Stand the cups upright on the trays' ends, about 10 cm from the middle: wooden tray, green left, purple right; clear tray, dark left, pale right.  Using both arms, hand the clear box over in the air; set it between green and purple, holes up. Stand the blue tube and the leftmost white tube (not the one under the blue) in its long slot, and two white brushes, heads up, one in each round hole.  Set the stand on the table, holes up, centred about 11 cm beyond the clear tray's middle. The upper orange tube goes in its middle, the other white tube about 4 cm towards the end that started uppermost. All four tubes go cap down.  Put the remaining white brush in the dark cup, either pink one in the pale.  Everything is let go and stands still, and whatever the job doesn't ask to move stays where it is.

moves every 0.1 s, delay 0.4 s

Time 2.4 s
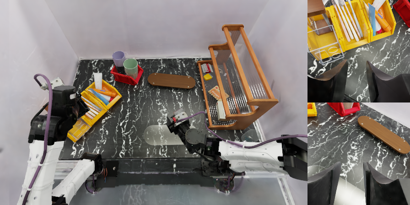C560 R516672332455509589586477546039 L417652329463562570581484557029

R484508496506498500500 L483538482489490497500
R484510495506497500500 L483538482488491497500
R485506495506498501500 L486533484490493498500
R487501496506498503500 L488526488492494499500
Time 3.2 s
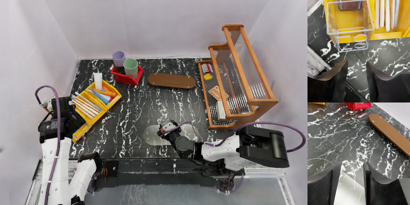C560 R507686330450509586579464550039 L407673319454577544565495576029

R495497498502500502500 L493511498497499501500
R497496498 L495508499
R498494499502501503500 L496507500498500501500
R498493499501500504500 L495507499498499500500
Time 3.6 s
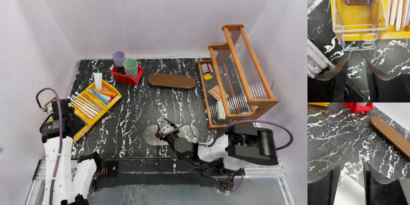C560 R505686329449506586579463550039 L405677316453579539562497579029

R498493499501501503500 L494509499498498500500
R498493499501501503500 L494510498497498500500
R498493499501501503500 L496507499
R498493499501500503500 L497504501
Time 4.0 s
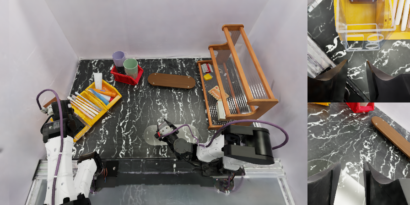C560 R505687329449506586578462550039 L404679316453580537561499579029

R498493499501500503500 L497502501
R498493499501500503500 L498502501
R498493499501500503500 L498502501
R498493499501500503500 L498502501
